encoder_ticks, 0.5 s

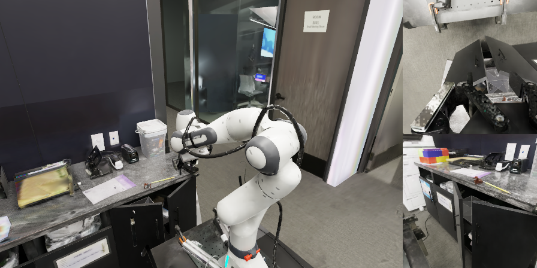R joints 1 -35 9 -151 0 125 12, 393 54 256, 15 -6 -99, 8 100 -5, 57. Camera -542 554 923, 77 -49 -40, -54 -84 0
2054,1649,2154,332,2052,3471,2187,57

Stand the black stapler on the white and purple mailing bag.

2029,1808,2133,417,2025,3593,2140,56
